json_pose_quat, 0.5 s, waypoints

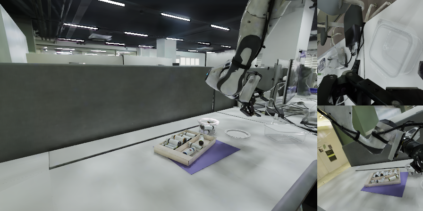R 473 -369 175, -54 -67 -50, 6 57 -82, 83. Camera 149 525 361, 80 -57 -21, -58 -81 -1
{"arm": {"position": [0.473, -0.369, 0.175], "rotation": [0.239, -0.154, -0.853, 0.437], "gripper": 0.083}}

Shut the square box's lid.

{"done": true}
